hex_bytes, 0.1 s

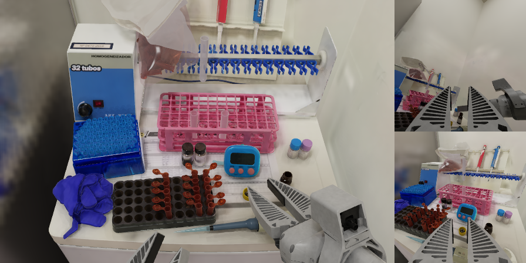R 121 529 336, -38 42 83, 91 1 41, 32. L -32 469 202, 49 -39 78, 73 -31 -61, 38. Camera 612, 1 75 66, 100 -2 0

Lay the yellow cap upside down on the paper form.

81C7FC7CC800800800BB9800800800800800800A9E
